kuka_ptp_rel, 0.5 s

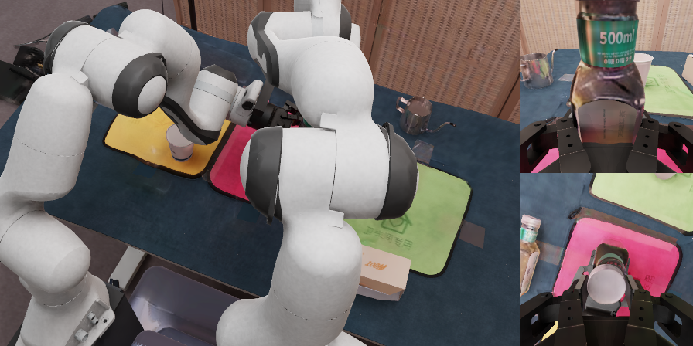R joints 1 12 18 -110 -8 122 49, 579 -78 245, 3 -5 -100, -95 -31 -1, 37. L joints -11 40 -1 -111 -97 112 105, 575 -82 89, 8 -96 -26, -100 -9 0, 50. Camera -244 -294 1226, 50 21 -84, 39 -92 0

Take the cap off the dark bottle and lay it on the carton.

R: PTP_REL {A1 0.11, A2 -0.33, A3 0.00, A4 0.45, A5 -0.11, A6 -0.78, A7 0.35}
R: GRIP(0.0)
L: GRIP(10.2)
